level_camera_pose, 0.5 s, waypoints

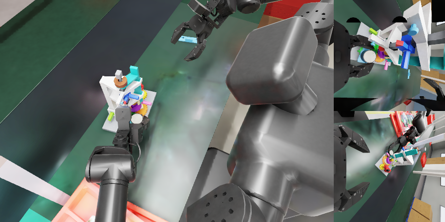R 40 696 702, -63 71 -32, -45 0 89, 108. L -125 829 470, 2 64 76, 100 -1 -2, 57. Camera 886, 0 85 52, 100 0 0
R510674426437571468455500589108 L469707367502564576600499498057

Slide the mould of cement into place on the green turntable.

L468707367501565576600500499056
